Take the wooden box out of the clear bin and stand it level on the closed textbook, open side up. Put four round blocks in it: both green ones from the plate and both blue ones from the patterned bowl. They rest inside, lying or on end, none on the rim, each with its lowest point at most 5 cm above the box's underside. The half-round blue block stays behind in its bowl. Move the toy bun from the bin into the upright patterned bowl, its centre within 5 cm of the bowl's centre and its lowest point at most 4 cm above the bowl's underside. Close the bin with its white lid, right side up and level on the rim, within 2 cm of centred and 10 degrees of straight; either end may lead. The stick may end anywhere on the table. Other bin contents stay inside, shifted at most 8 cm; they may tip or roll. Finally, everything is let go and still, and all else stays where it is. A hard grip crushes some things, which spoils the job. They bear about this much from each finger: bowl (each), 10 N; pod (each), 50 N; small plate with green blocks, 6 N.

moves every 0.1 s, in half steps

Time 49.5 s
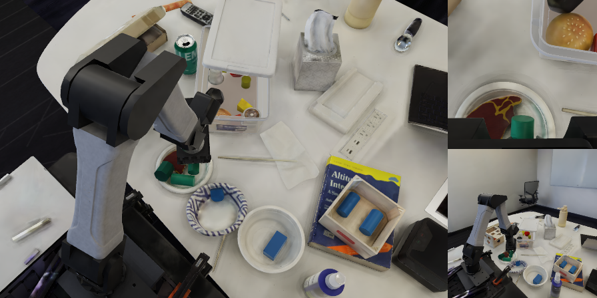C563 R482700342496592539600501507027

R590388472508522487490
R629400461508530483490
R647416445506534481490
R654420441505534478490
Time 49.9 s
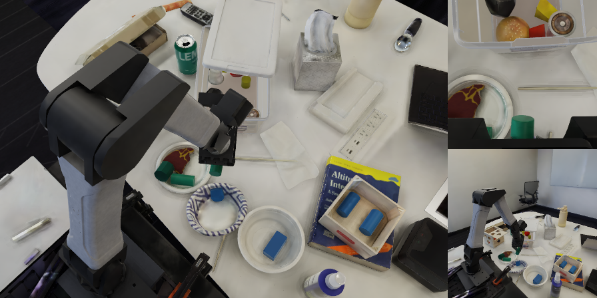C563 R501685334508592539599497487027

R656418442505532478490
R656418442503532478490
R654430437500532480490
R649444431498532482490
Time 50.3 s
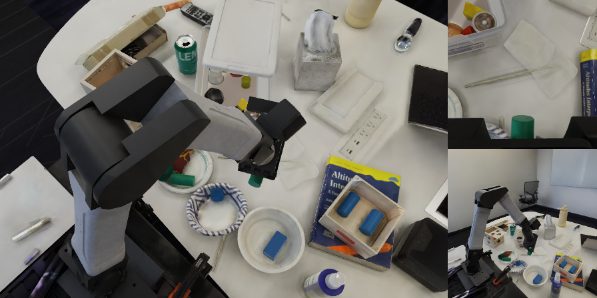C563 R525675324523590536593490466027

R649454427498532484490
R646468422498530486490
R642484420495528489490
R642490420495526489490
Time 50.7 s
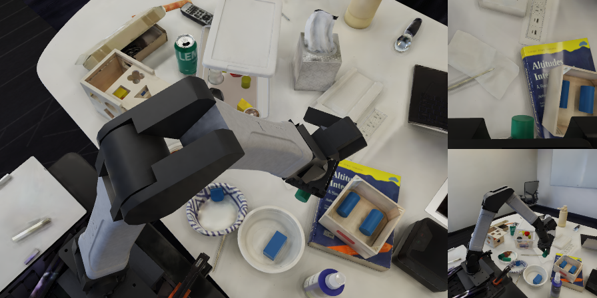C563 R547670314535588531585484450027

R644496424497524490490
R642502426497524492490
R617518443497518492490
R595532459499514492490
